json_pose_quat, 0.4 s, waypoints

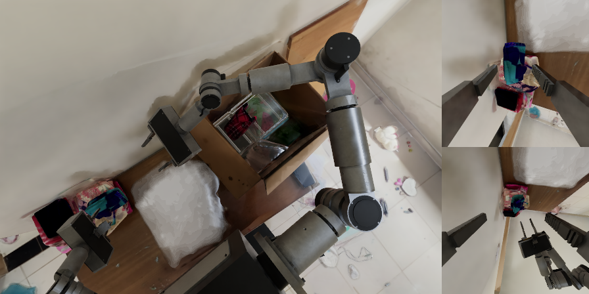R 421 -64 393, 11 72 -68, -99 5 -11, 91. L 379 212 302, 39 -8 -92, -91 10 -40, 55. Camera 208 -180 1114, 14 -10 -98, -62 -79 0
{"right": {"position": [0.421, -0.064, 0.393], "rotation": [0.322, -0.646, 0.650, 0.237], "gripper": 0.091}, "left": {"position": [0.379, 0.212, 0.302], "rotation": [0.123, -0.649, 0.732, -0.165], "gripper": 0.055}}

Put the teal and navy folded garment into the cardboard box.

{"right": {"rotation": [0.323, -0.646, 0.650, 0.237], "gripper": 0.092}, "left": {"position": [0.399, 0.212, 0.228], "rotation": [0.134, -0.647, 0.735, -0.154], "gripper": 0.058}}
